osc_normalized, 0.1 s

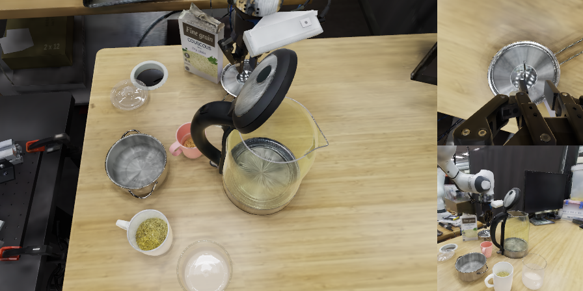R 646 222 87, -4 2 -100, -93 -36 3, 30. Camera 554 -244 623, 3 45 -89, 100 -6 0

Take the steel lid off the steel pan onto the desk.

[-0.002, 0.000, 0.003, 0.000, 0.000, 0.000, 0.33]
